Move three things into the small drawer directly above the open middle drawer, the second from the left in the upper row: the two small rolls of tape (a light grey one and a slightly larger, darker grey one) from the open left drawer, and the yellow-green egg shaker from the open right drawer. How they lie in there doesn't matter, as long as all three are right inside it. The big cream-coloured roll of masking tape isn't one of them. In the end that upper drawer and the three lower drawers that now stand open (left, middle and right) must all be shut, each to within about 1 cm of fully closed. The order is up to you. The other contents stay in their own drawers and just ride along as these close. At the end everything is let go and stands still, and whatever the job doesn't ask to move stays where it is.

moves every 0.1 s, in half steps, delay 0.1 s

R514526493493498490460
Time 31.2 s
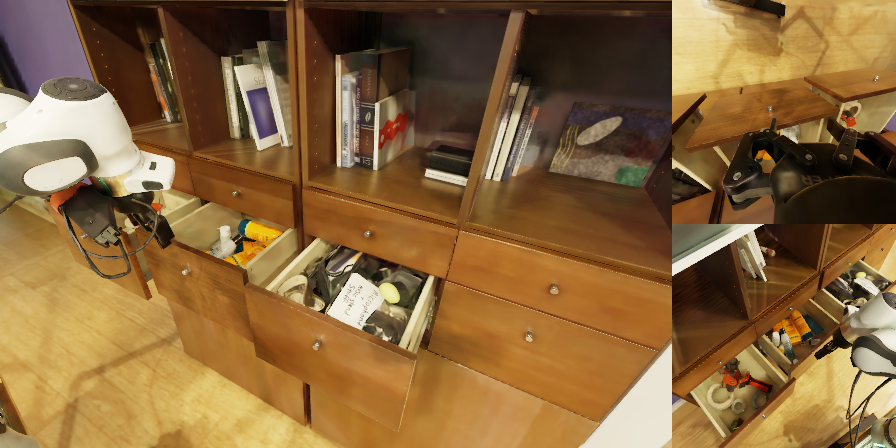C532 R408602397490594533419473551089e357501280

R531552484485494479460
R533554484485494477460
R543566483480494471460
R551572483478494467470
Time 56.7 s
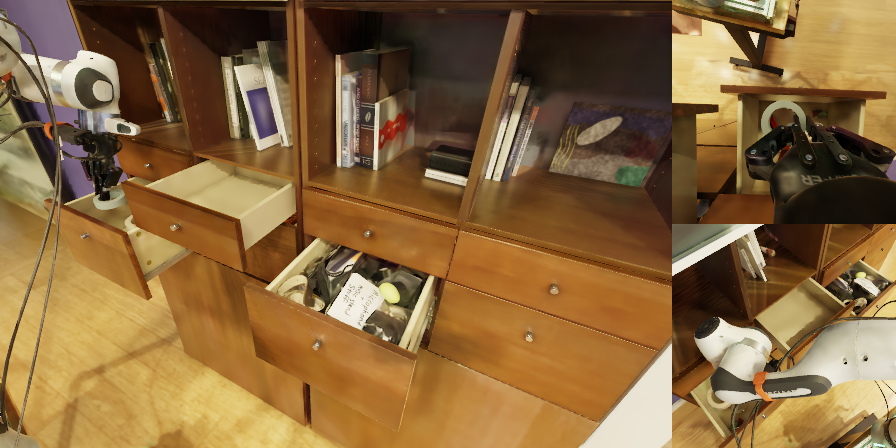C532 R350599446486596475410499544017e370506346

R523342457502500500490
R541352454504500500490
R559362453504500498490
R575396458504500500490
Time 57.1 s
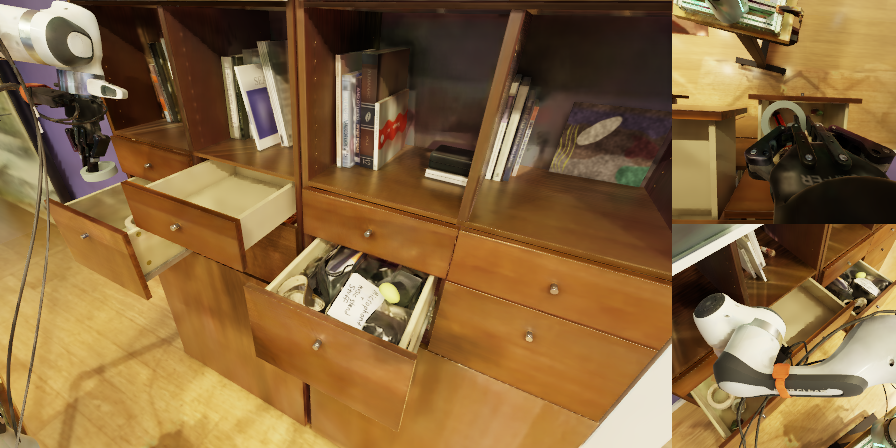C532 R356577439489597479410500544017e368501335

R584426463504500500490
R586450469
R562474476
R564488476498498502490
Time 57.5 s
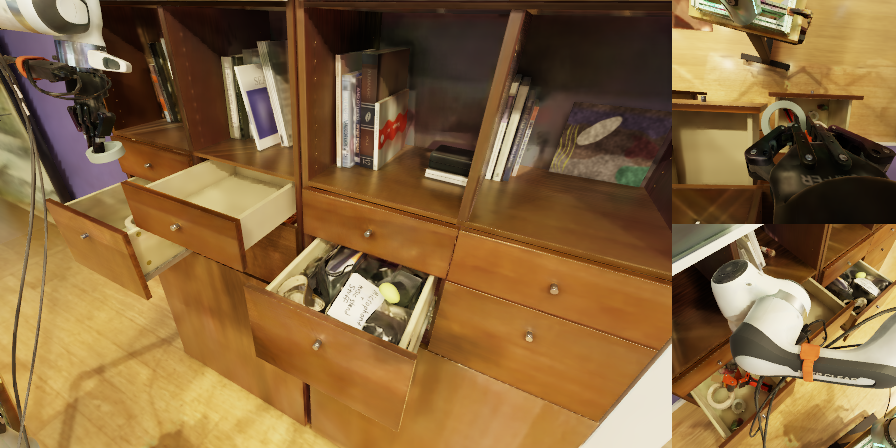C532 R368567435491598483410499544017e368499328

R568496476500498500490
R582498475
R569498478
R575498480502498496490
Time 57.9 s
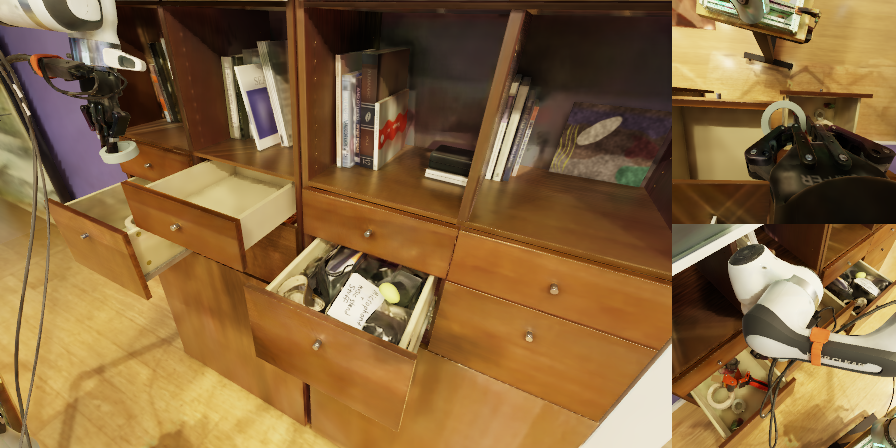C532 R379566432490598483410498544017e368498325

R579500481
R589500481504498494490
R571500486504498496490
R577500489504498496490
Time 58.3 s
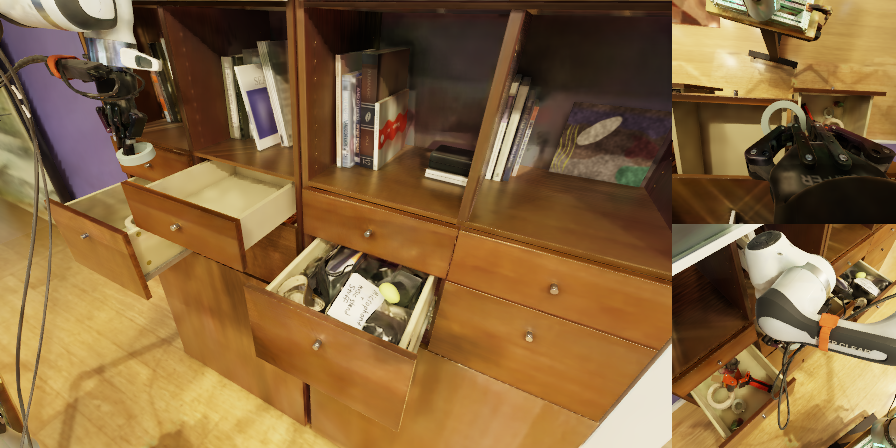C532 R389565429492598484410499543017e369497323

R579500487504498496490
R591502487506498494490
R575502490504500496490
R577504491504500496490
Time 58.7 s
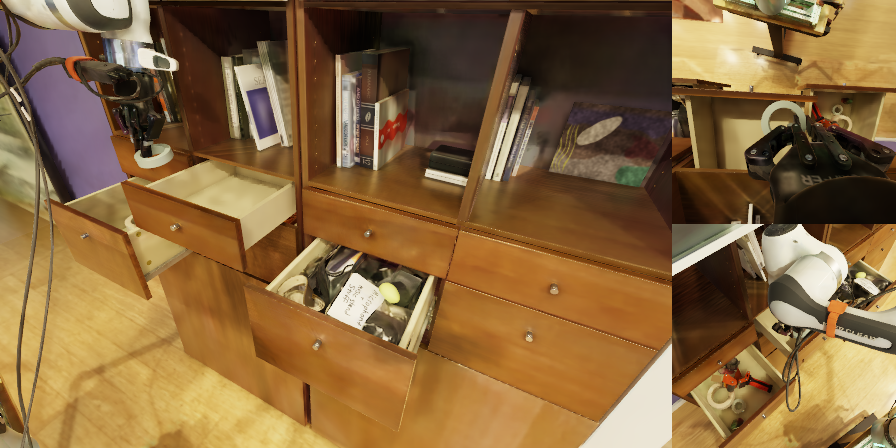C532 R401565426493599486410499543017e370497321

R581506489504498494490
R591506487506498494490
R573506490504498494490
R567526492504498496490
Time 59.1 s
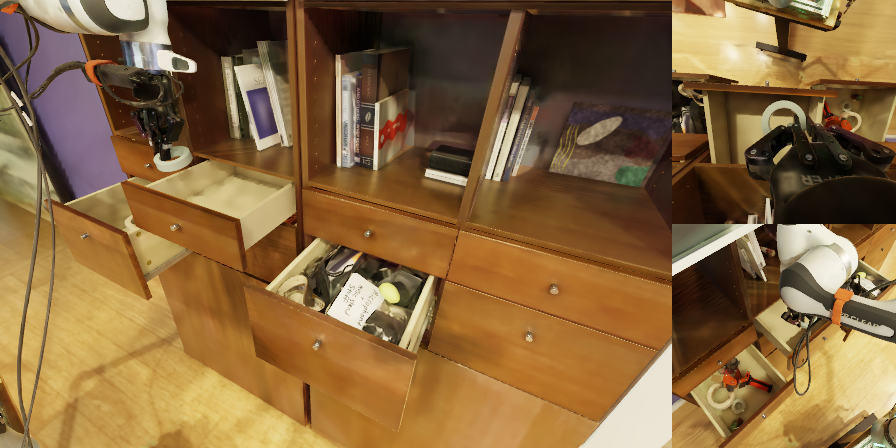C532 R414566423494599489410500543017e371497320

R560546494504498496490
R554556495
R542574497
R528586500
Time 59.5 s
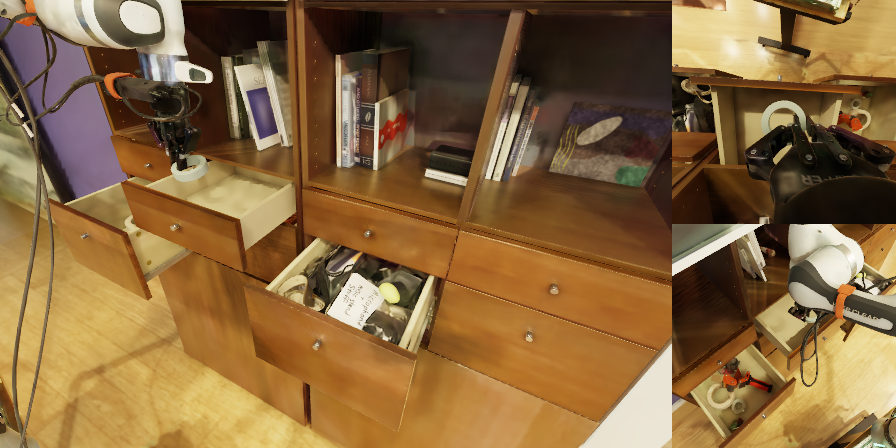C532 R420572421495599491410500543017e372497320

R518584505
R512584509
R509578511
R509568511
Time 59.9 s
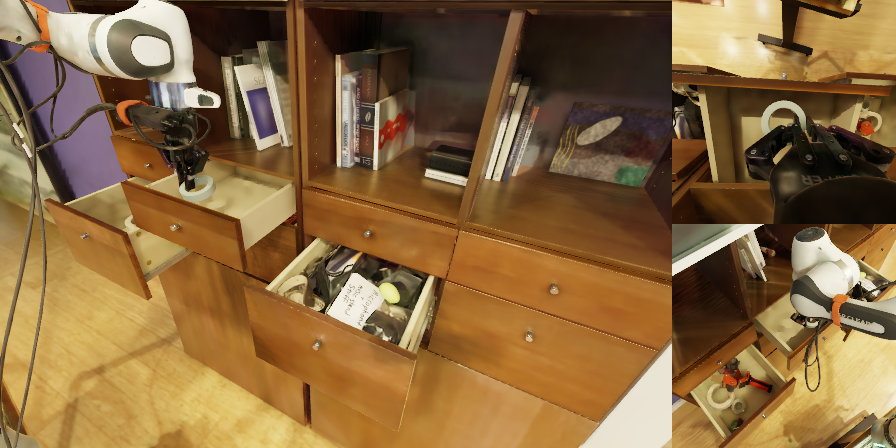C532 R422585420495599491410500543017e372497320

R509558511
R509544511
R509536513
R511530513
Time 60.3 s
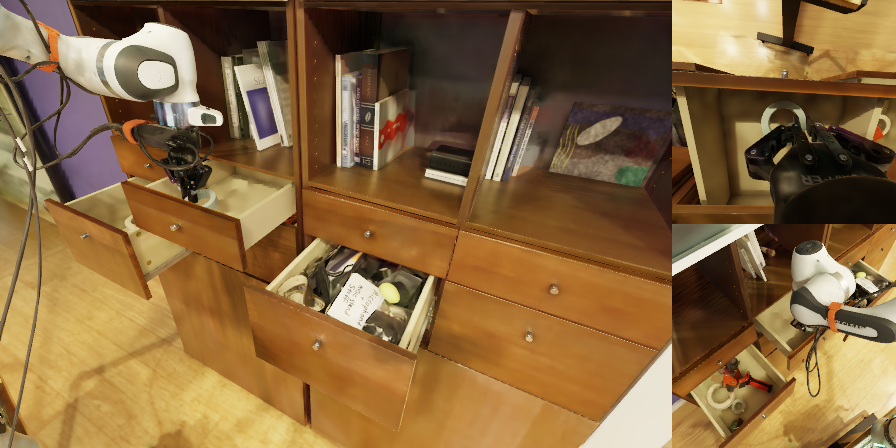C532 R422592420495599491410500543017e373497321

R511528513
R511526513
R511526515
R511526515
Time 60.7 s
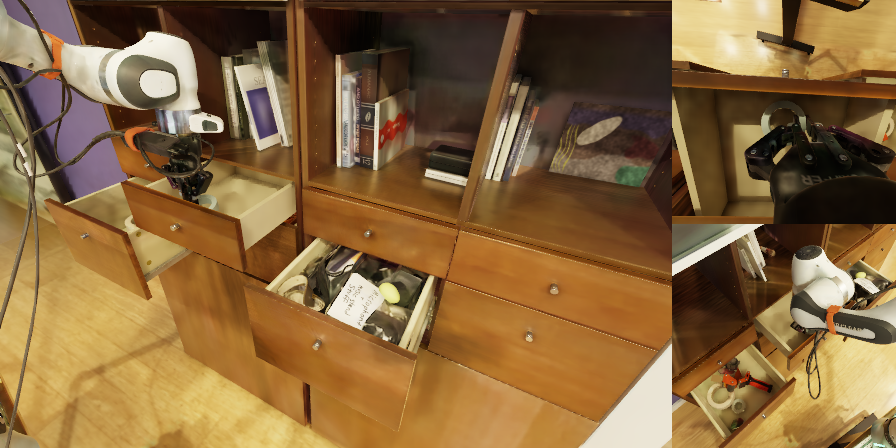C532 R422595420495599491410500543017e373498322

R511524515
R511518515
R509512513
R509508513
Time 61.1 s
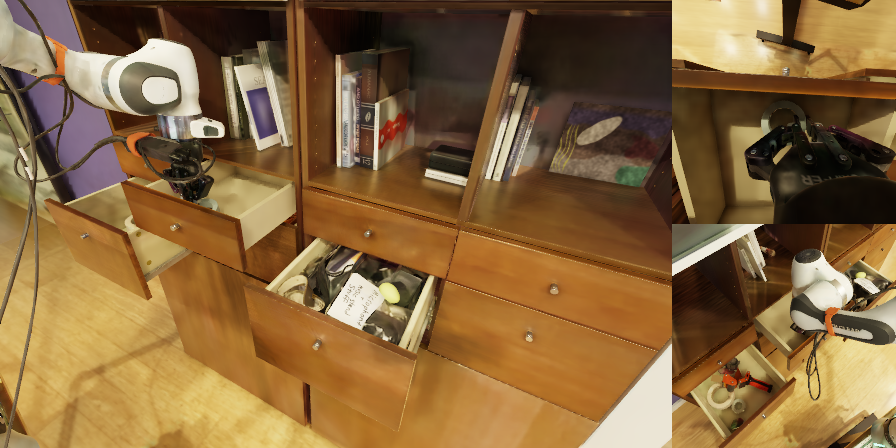C532 R422597420495599491410500543017e374498322

R509506513
R509506515
R509506515
R509506513
R507504512
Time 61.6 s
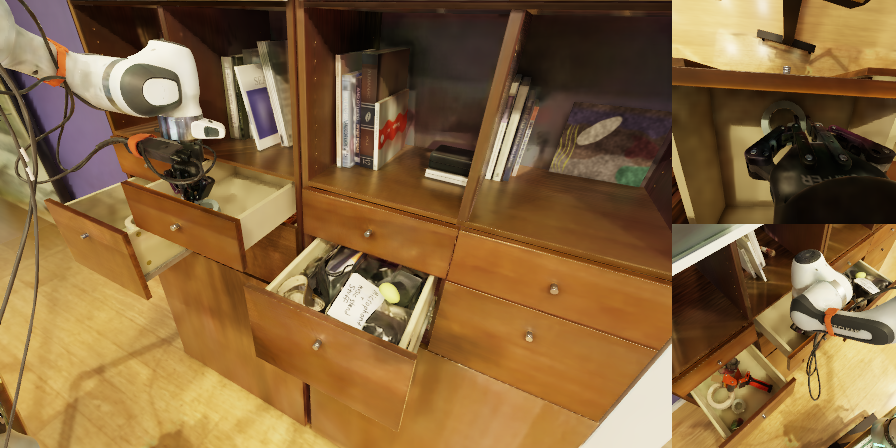C532 R422598420496600491410500543017e374498323

R505500510
R504496508
R502496506
R498496502
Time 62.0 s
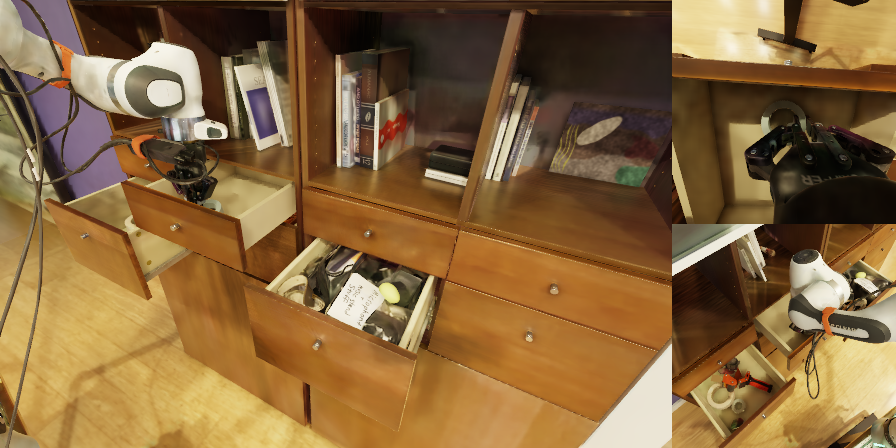C532 R423599422496600491409501543017e375498324

R496498498
R496498496
R496498494
R498498494
